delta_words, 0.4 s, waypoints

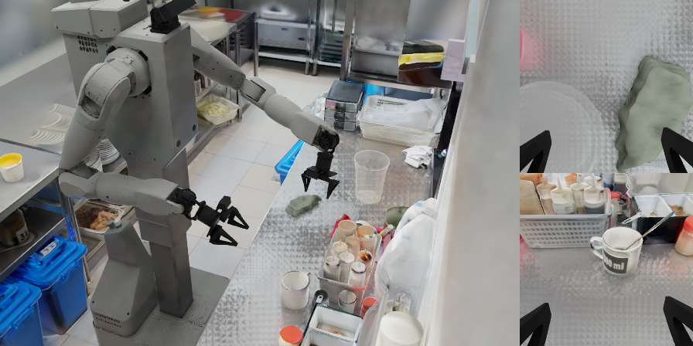R -65 1121 1286, 87 36 -35, -37 0 -93, 89. L 222 1208 1633, -18 94 -30, -85 1 53, 90. Camera 1302, 0 56 83, 100 0 0

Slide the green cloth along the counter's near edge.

R left 1 down 2 close 1 L left 20 down 1 away 40 tipaway 1 cw 16
